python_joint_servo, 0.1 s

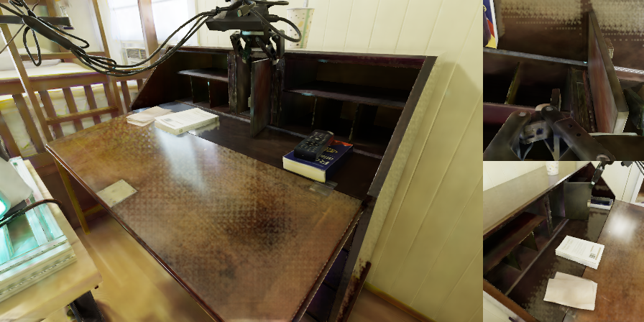R joints -7 9 -17 -119 30 146 -57, 614 -239 200, 41 7 -91, -20 98 -1, 63. Camera 67 -669 284, 65 60 -47, 68 -73 0
arm.servo_j([-0.123, 0.163, -0.304, -2.069, 0.524, 2.545, -0.991])
arm.gripper.move(0.063)

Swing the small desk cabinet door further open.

arm.servo_j([-0.134, 0.183, -0.302, -2.041, 0.547, 2.528, -1.009])
arm.gripper.move(0.062)
